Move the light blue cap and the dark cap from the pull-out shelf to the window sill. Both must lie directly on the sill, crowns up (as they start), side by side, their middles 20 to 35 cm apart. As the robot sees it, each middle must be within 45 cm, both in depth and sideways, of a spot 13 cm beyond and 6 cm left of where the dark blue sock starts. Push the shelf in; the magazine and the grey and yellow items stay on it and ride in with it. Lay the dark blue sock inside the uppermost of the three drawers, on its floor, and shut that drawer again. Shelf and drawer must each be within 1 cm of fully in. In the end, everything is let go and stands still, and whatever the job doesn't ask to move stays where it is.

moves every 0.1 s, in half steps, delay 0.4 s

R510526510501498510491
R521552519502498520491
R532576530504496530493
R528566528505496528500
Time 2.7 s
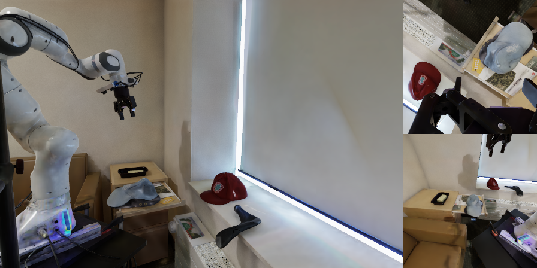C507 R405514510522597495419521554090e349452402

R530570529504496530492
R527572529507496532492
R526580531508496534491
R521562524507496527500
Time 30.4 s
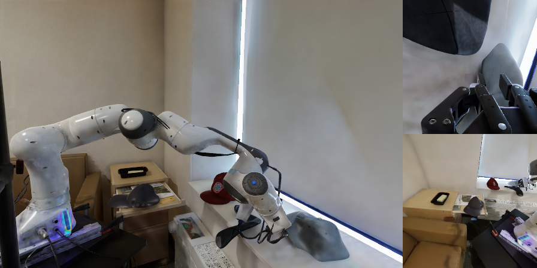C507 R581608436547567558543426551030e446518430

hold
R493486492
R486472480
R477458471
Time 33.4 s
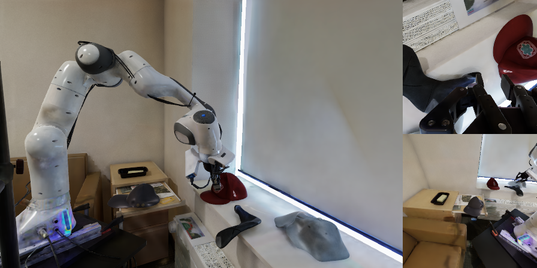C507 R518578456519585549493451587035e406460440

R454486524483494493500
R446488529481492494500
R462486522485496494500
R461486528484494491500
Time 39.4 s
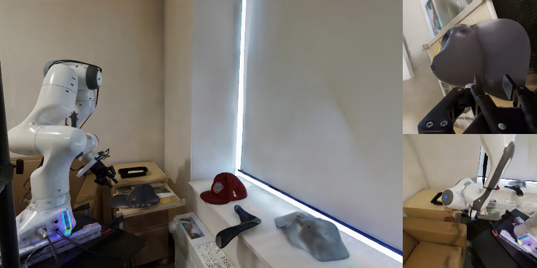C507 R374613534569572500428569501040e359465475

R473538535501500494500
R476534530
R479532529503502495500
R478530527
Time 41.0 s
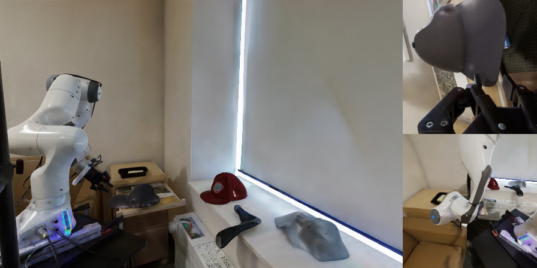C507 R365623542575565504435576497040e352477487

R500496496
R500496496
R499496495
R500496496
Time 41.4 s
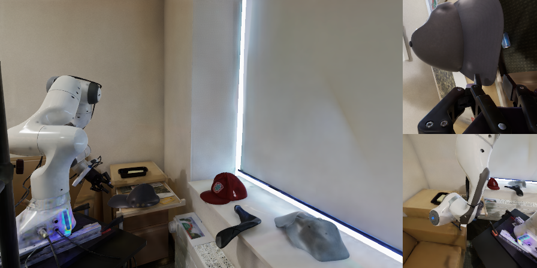C507 R365624543576565504435576498040e352479488

R499496497
R499496497
R501494498
R501494498
R501496498
R502498497
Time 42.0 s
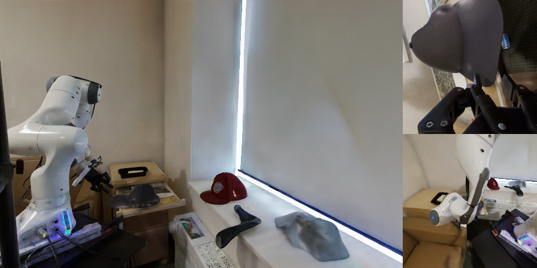C507 R365624542576565503435576498040e352479488

R500498496
R500500496
hold
hold
hold
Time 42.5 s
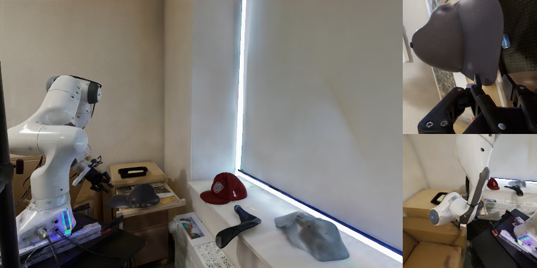C507 R365623542576565503435576498040e352478488

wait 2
R504518500
R511536501
R515552502497502501500
R519568504
R520574509
R521572516
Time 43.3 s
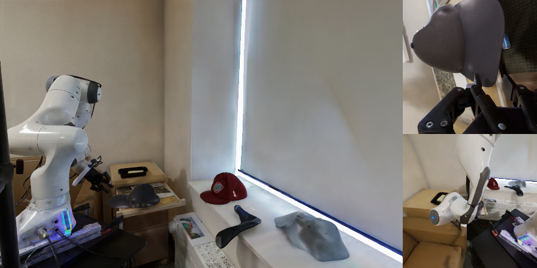C507 R366623542576565503435576498040e352479488

R513558521
R514544524505498503500
R518532524507498504500
R521524524507500504500
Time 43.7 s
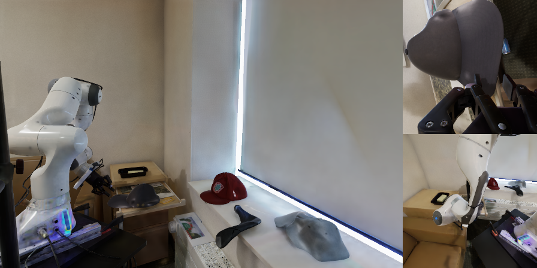C507 R369629539576565500435576496040e352482490

R522522522507500504500
R521522519505500503500
R520520518505498503500
R521520516505498503500
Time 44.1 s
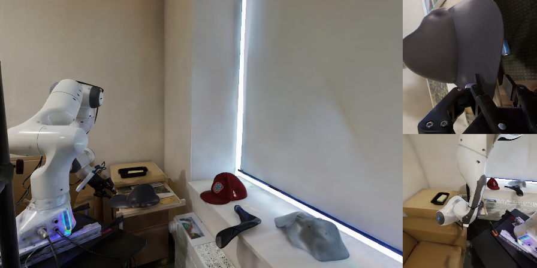C507 R372632540576565499435576496040e352484492

R521520516505498503500
R517520514505498503500
R512522511504498505500
R507522511504498505500
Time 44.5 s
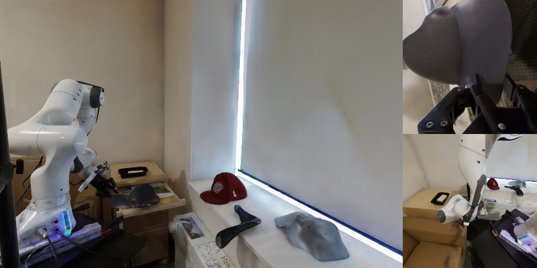C507 R375632541576565499435576496040e353484492

R506520510504498505500
R504520509
R504520509
R503520506
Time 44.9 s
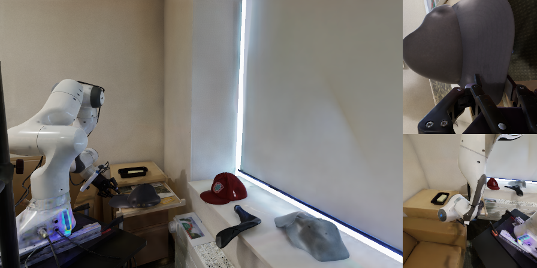C507 R376632541576565499435576497040e354484492

R502516504
R499510502
R496504502
R494500503
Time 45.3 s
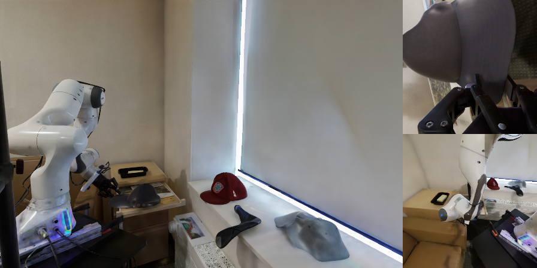C507 R377633542575566501434575497040e355484492

R495498504
R497498505
R501498503
hold
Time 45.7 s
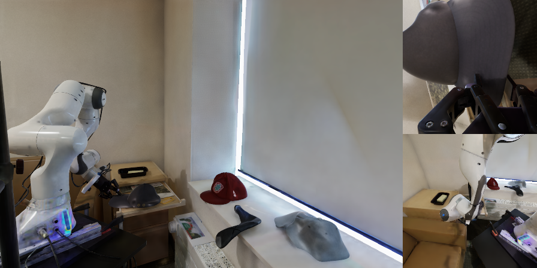C507 R377635542575566501434575497040e355485493

hold
hold
R503504499
R504510500500500496500
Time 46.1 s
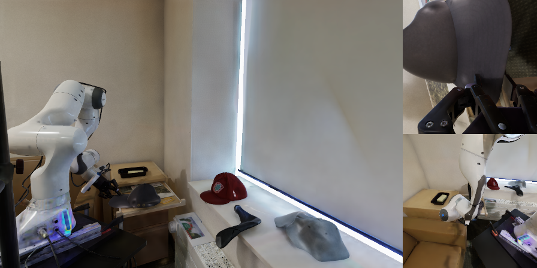C507 R376635542575566502434575498040e355485493

R507514500500500496494
R509516500500500496494
R513514501500500496489
R512510502500500496493
R512508502502500497488
R510506503501500498494
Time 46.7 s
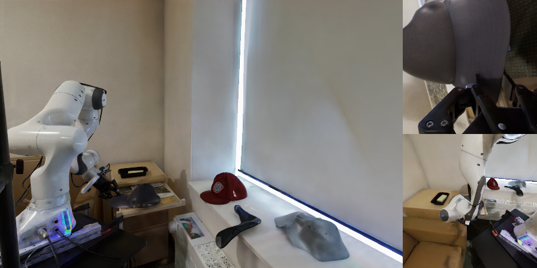C507 R377636542575566501434575498034e355486494

R510508503501500498489
R512508502499500497492
R512508502499500497477
R512508502499500497477
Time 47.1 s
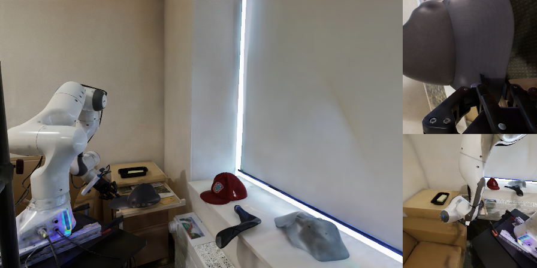C507 R377638542575566502434575498024e355487494

R512508502499500497477
R512508502
R512508502
R512508502
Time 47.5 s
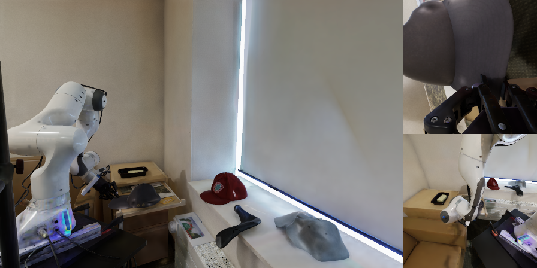C507 R377638542575566502434575498023e355487494

R512508502
R512508502
R512508502
R512508502
R511508504
R511506504
R510506503
R500500500500500500490
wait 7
R503480499500500491490
R504460500500500484490
R506440501500500475490
R509426500501500470480
R509418500501502470483
R503418495500502472486
R505410491500502472489
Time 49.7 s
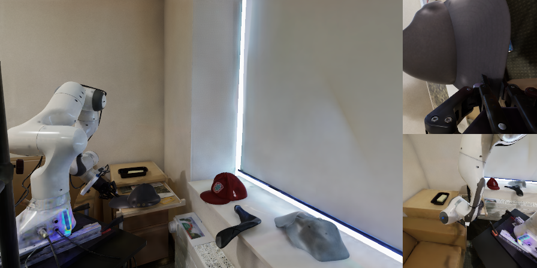C507 R377635542579562502438579498018e354487494

R506400490499502469492
R507388488499504469494
R507382488499504469500
R509378489496504470500
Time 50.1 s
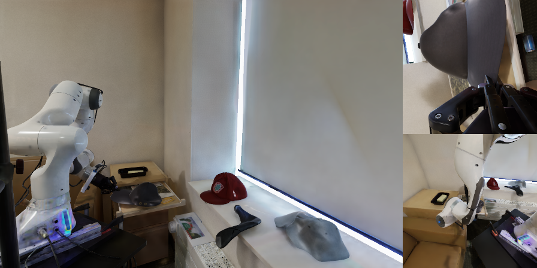C507 R379623543587548504452588499007e350485492

R510376487496502470500
R509404484496502479500
R505434482495502485500
R503460479495504493499
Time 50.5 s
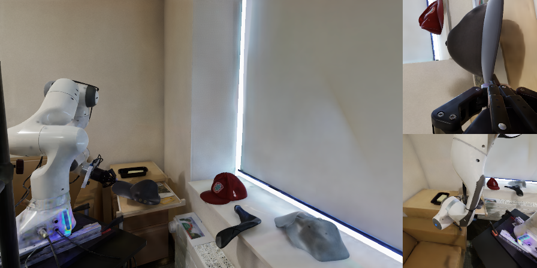C507 R381609544594533504466594501001e347482489

R504472477494504494499
R503476479493504496499
R503476479495502497499
R500478484
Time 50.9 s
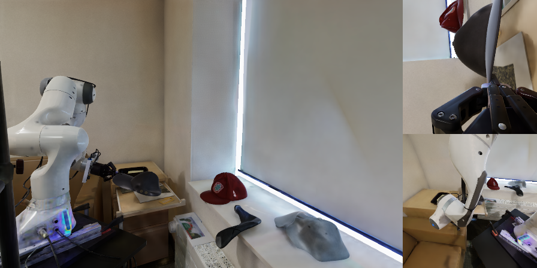C507 R381600545597526504474597501001e345480487

R498482487
R500488493
R501496498
hold
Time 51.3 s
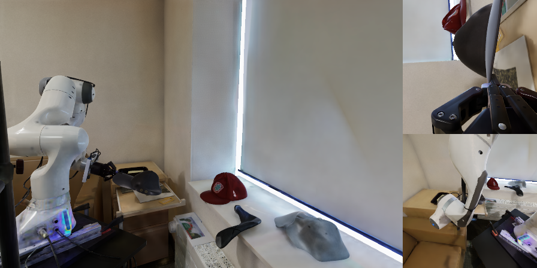C507 R382598543597525503475597500001e344479486

R503504502
R501506503
R499506502
R499506502
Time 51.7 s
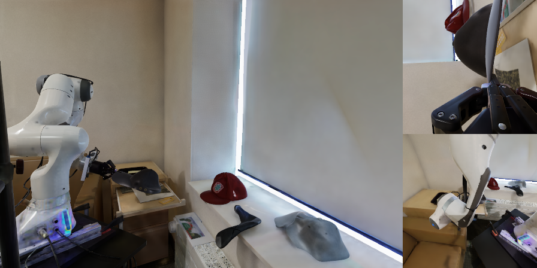C507 R382596542597524503476597499001e344477484

R499506502
R499506502
R499506502
R499506502
R499506502
R499506502
R498506503
R498506503
R498504503
R498504503
R500502504
R500502504
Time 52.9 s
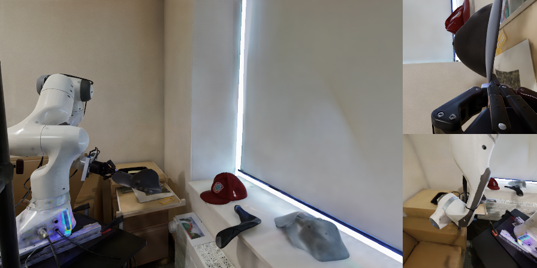C507 R382596542597524503476597499001e344477484

R500502504
hold
hold
hold
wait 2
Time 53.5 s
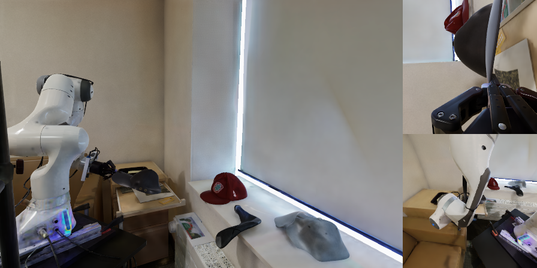C507 R382597542597525503475597499001e344477485

hold
R526496483498504499499
R551492467498506499499
R574488450497510498499
R569486452498508499499
R572482447498506499499
R573476445500506500499
R579474439498506499499
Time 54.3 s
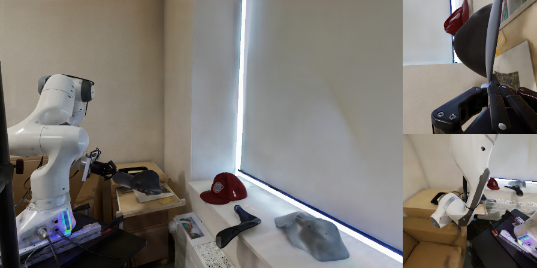C507 R386597540597524499476597499001e346477485

R565474450
R567474446500504500499
R571474444500504500499
R577474438500506500499
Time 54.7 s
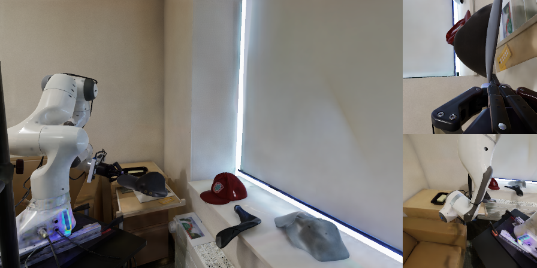C507 R396597533597523493477597498001e350476485

R565478447
R566478445500506500499
R568478442498508499499
R575476437499510497499
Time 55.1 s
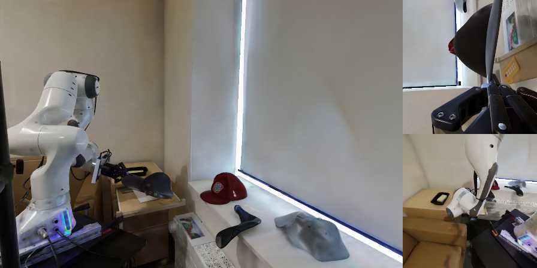C507 R406595526597522489478598498001e353473483

R563480446499508497499
R565480443499510497499
R566478441499510497499
R573478436498512496499
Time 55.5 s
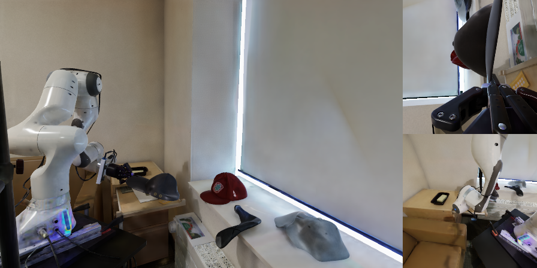C507 R416594519596520483479598498001e357471482

R561478445498510499499
R563478442498512499499
R563478437498514496499
R569476431496516495499
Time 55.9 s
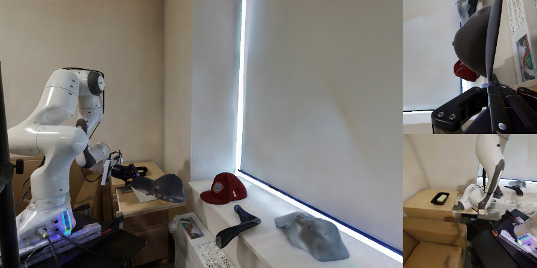C507 R426593511596517476482598497001e361470482

R558478443498512496499
R559476441497512494499
R561476438497514494499
R567474430496516491499
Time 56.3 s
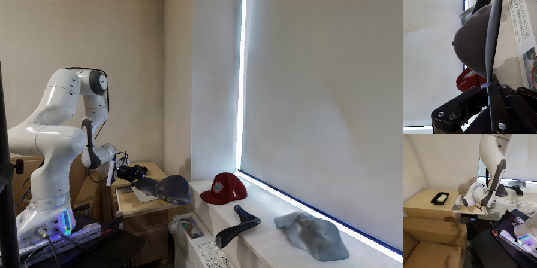C507 R435592503593515468484599497001e365470481

R557476440495514493499
R560476440496514491499
R561474438494514490499
R566472432494514490499
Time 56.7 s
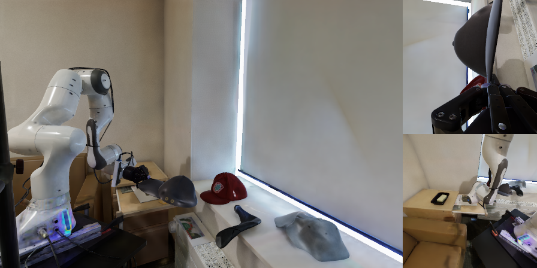C507 R445589494590511459486599497001e369470481

R556474442494510490499
R558474439495510493499
R559474437495508493499
R566474432497508494499
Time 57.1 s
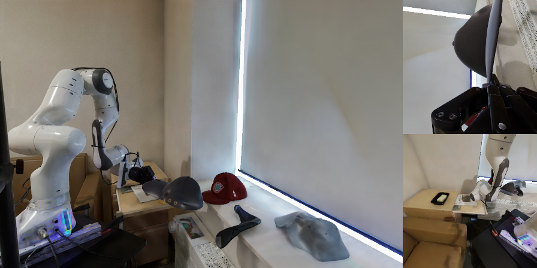C507 R454588486587508451489599497001e373470481

R554478441499506495499
R557482440500506496499
R559484437
R566484432501504498499
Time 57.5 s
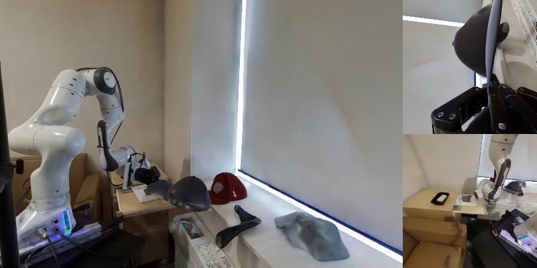C507 R462585479585504447492600495001e377470481

R554486441
R555488439
R557488440503502499499
R563486434
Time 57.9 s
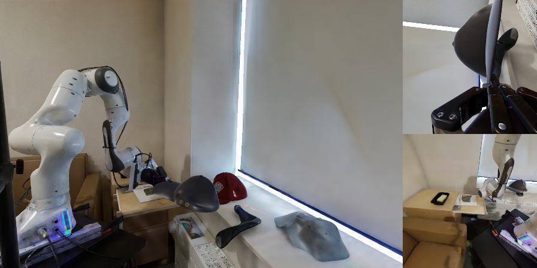C507 R471583471583502444494600495001e381470479

R551488444
R553490440503502502499
R555490439
R563490434
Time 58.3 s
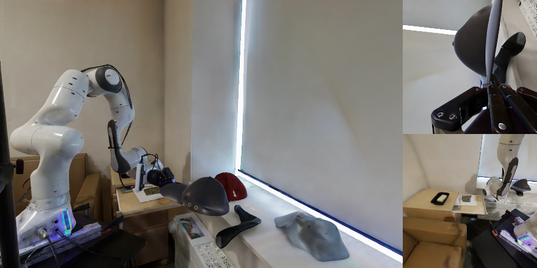C507 R480582463582501442495600495001e386470478

R552490445505500503499
R554492441505500503499
R558490443505500503499
R567488439506500501499
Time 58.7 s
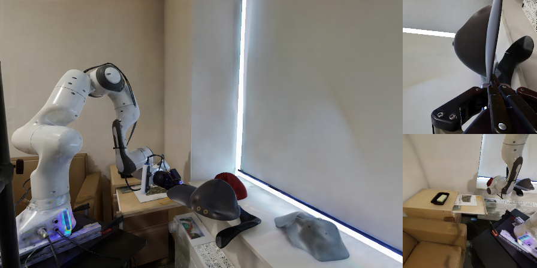C507 R489581454581502441494600495001e390470475

R558490450
R560492447506500501499
R565494447
R572494442505498503499
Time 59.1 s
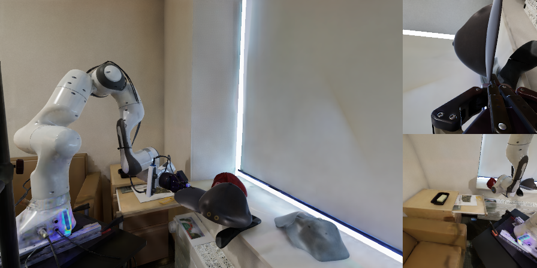C507 R498580446581503441493600496001e395469472

R560496451
R562496448
R565498447503498502499
R574498443505498503499
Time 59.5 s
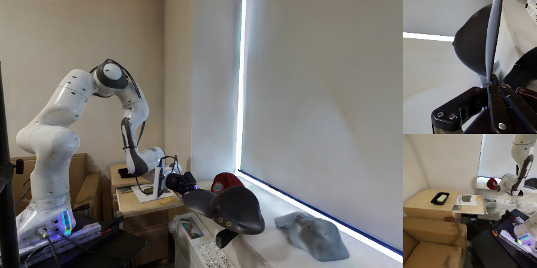C507 R507579438580505441493600498001e399469469

R562498452
R565498450
R568498449503498502499
R576500444505496503499
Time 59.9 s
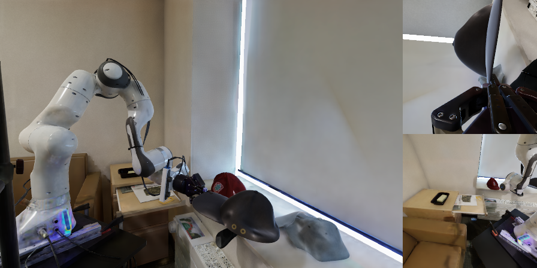C507 R517579428580507441491600500001e404470466

R563500453
R566500448
R569500447503496502499
R576502444505496503499
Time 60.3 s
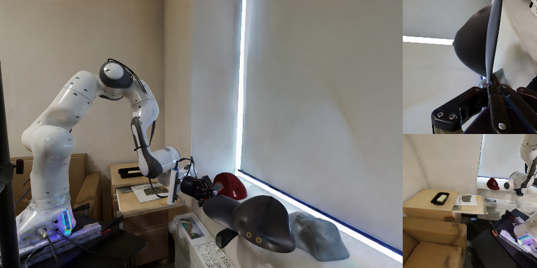C507 R524579422580509441490599501001e409472464

R563502453505496503499
R567502451505496503499
R571502448505494503499
R577502445505494503499
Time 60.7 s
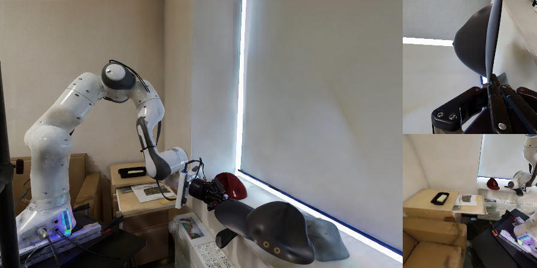C507 R533579413580511441489599503001e414474461

R566502453503496502499
R568502449502496504499
R572504451504494505499
R581506447504492505499
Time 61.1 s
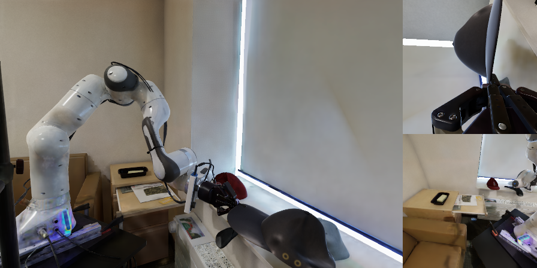C507 R542580405581513443487599505001e420477457

R569504456505494503499
R571506453505494503499
R572510454507492504499
R581512452509490505499
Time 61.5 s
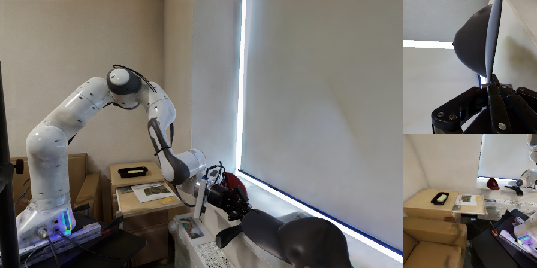C507 R551580397581516444485599506001e425481453

R569510459507492504499
R569522459509490505499
R570536462509488508499
R563538471509488508499
